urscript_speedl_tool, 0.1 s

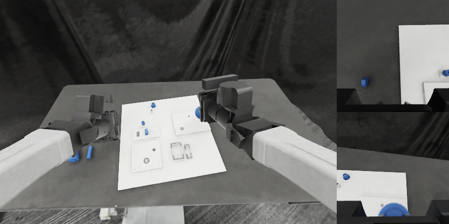R 127 423 328, -19 49 85, 98 0 22, 30. L -225 486 259, -11 79 60, 99 2 16, 37. Camera 544, -2 79 61, 100 2 0

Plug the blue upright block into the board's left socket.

speedl(in_tool([0.048, -0.113, 0.065, 0.18, 0.02, -0.10]), a=5) # right
rq_move(255) # right
speedl(in_tool([-0.035, -0.112, 0.016, -0.04, -0.03, 0.01]), a=5) # left
rq_move(125) # left
